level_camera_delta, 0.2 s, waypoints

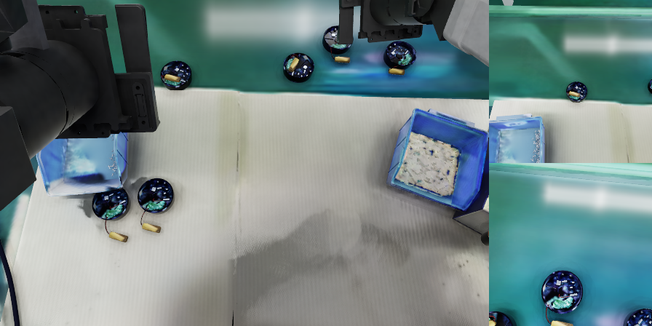R 200 461 401, -8 74 67, 99 0 12, 73. L -138 310 185, -1 67 74, 100 0 2, 74. Camera 537, 0 94 35, 100 0 0

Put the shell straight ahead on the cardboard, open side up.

R497502511501500500500 L500500500
